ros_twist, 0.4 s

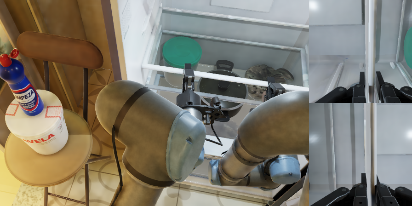R 564 -285 588, 99 12 -1, 1 0 100, 11. L 564 -23 591, 99 15 0, 0 0 -100, 18. Camera -91 -39 1372, 54 10 -84, 19 -98 0

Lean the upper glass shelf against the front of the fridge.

right_twist: {linear: {x: -0.031, y: 0.000, z: 0.000}, angular: {x: 0.00, y: 0.00, z: 0.00}}
right_gripper: {position: 0.000}
left_twist: {linear: {x: -0.032, y: 0.002, z: 0.002}, angular: {x: 0.00, y: 0.00, z: 0.00}}
left_gripper: {position: 0.018}
